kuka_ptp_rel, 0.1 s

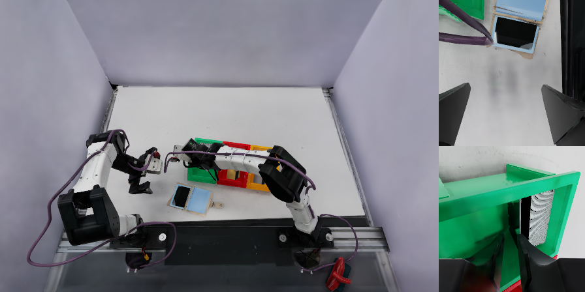R joints 58 121 87 -27 23 -32, 321 58 61, 57 18 -80, 82 -15 55, 16. L joints 11 76 56 -82 42 109, 183 253 137, -3 -68 -74, -100 5 0, 90. Camera -169 17 957, 52 -1 -86, 0 -100 1

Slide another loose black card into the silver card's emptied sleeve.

R: PTP_REL {A1 0.08, A2 -0.02, A3 -0.05, A4 0.15, A5 0.14, A6 -0.02}
L: GRIP(89.2)
